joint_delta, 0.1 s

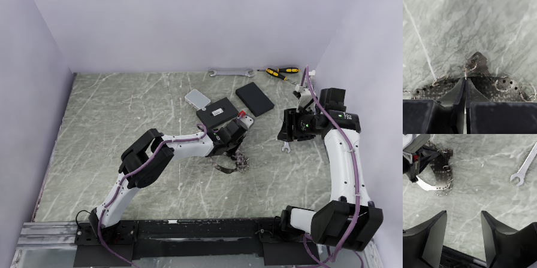R joints -11 70 68 -58 -25 -15, 269 -293 210, 53 33 -78, 26 -94 -22, 43. L joints -57 129 92 -10 -13 -13, 329 -144 30, 55 -44 -71, -63 -78 0, 2. Camera -178 11 957, 52 -3 -86, -2 -100 2

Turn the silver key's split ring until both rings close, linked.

R500500500500500500501 L499499499497499501498
